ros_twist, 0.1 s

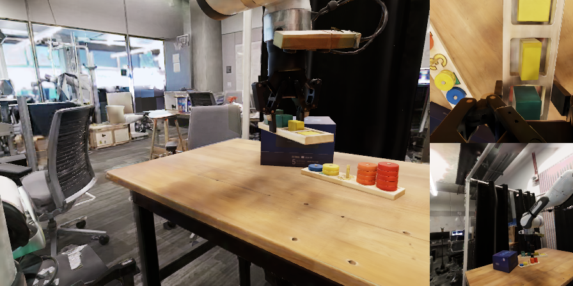R 524 17 138, 2 -2 -100, -88 48 -3, 53. Camera 59 -307 224, 63 75 -21, 76 -65 -3

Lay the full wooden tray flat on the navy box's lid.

twist: {linear: {x: 0.207, y: 0.115, z: 0.049}, angular: {x: -0.02, y: -0.02, z: -0.55}}
gripper: {position: 0.013}
